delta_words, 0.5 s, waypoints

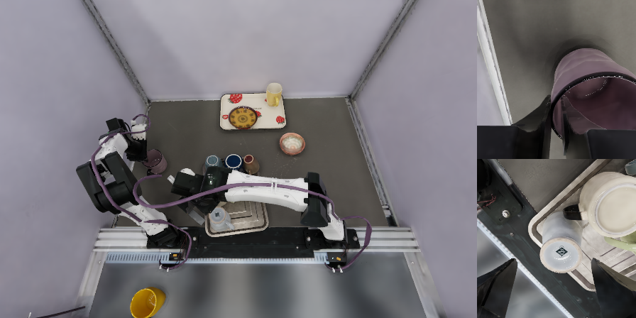R -133 692 193, -34 93 16, 59 8 81, 85. L -449 781 439, -2 92 39, 100 4 -3, 10. Camera 852, -3 88 48, 100 4 0

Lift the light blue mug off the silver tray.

R right 20 down 11 near 9 ccw 4 tipright 8 L right 12 up 28 near 25 tipnear 5 ccw 2 tipright 4 open 29
